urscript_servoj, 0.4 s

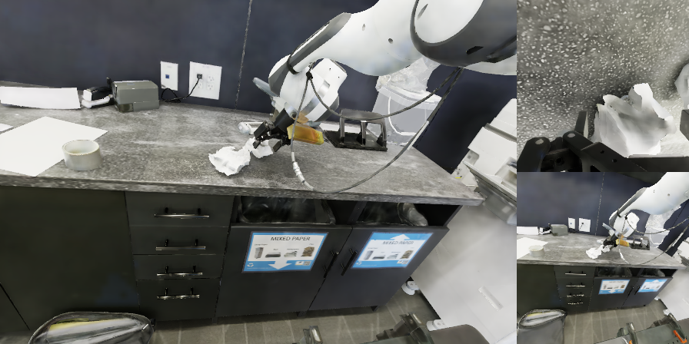R joints 8 47 -3 -86 37 147 -40, 773 119 37, 27 34 -90, -32 92 24, 87. Camera 34 353 432, 80 -25 -54, -18 -97 18
servoj([0.1460, 0.8117, -0.0592, -1.5056, 0.6513, 2.5604, -0.6942])
rq_move(2)

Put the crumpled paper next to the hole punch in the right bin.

servoj([0.1422, 0.8792, -0.0424, -1.4318, 0.6694, 2.5899, -0.7017])
rq_move(1)
